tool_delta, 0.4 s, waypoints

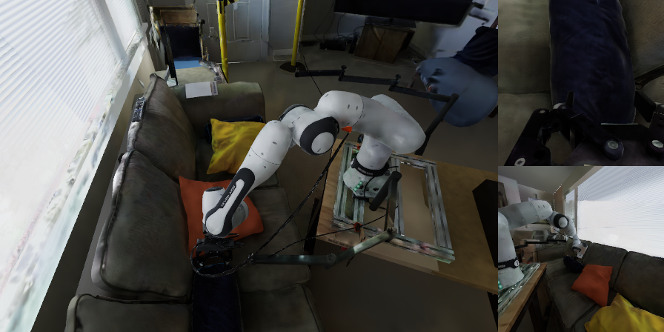R -141 991 320, -2 81 -58, -99 -9 -9, 80. Camera 1360, 0 75 67, 100 0 0

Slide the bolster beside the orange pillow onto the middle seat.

R504507560500499499501
